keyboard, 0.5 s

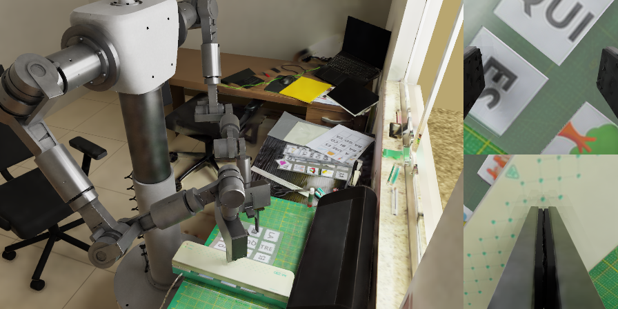R -3 863 711, 1 100 0, 31 0 -95, 0. L 58 931 886, 8 97 -24, -95 0 -31, 61. Base. Camera 957, 0 56 83, 100 0 0

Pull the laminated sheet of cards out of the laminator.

R> d1 f5 L> d1 f6 w1 q1 x2
